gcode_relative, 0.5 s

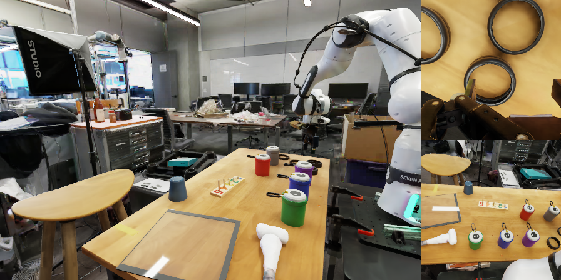R 317 -462 75, -1 1 -100, 47 -88 -2, 82. Camera 251 832 426, 46 -86 -23, -88 -48 -1

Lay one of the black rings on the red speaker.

G91 G1 X-45.7 Y-12.9 Z-23.9 A0.0 B0.1 C7.6 S82.7
